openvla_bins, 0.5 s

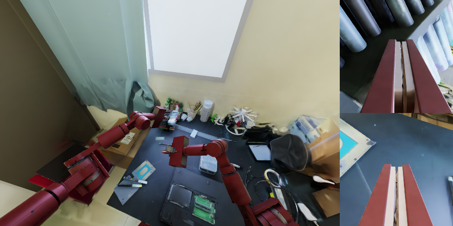R -27 221 622, -72 27 64, 18 -82 55, 0. L -28 34 821, 55 5 83, 41 -89 -21, 0. Base. Camera 707, 0 -75 -66

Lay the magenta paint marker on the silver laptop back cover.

138 120 155 112 137 123 156 128 128 128 128 128 128 0 128 128 128
